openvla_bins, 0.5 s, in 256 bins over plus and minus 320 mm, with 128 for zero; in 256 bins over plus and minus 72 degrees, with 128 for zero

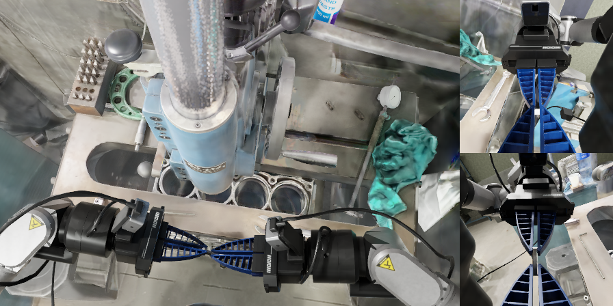R -20 184 707, -98 3 21, 11 -77 62, 5. L -54 172 698, 98 20 3, -13 76 -64, 5. Camera 878, 0 -31 -95

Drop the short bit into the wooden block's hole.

128 128 128 128 128 128 40 127 128 127 128 128 128 0
